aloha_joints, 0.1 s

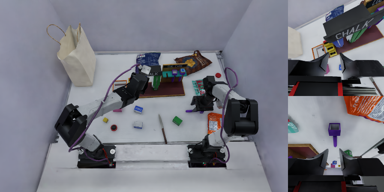R joints -3 89 51 -51 -2 87, 254 -270 54, 2 4 -100, -100 -2 -2, 39. L joints -46 85 59 -8 -30 -6, 347 70 184, 85 -16 -50, -29 -94 -19, 39. Camera -171 40 954, 49 0 -87, -1 -100 0
[-0.795, 1.489, 1.023, -0.134, -0.520, -0.107, 0.49, -0.045, 1.545, 0.899, -0.888, -0.040, 1.516, 0.48]

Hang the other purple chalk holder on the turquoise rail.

[-0.795, 1.489, 1.023, -0.134, -0.519, -0.106, 0.48, -0.052, 1.546, 0.904, -0.910, -0.043, 1.517, 0.48]
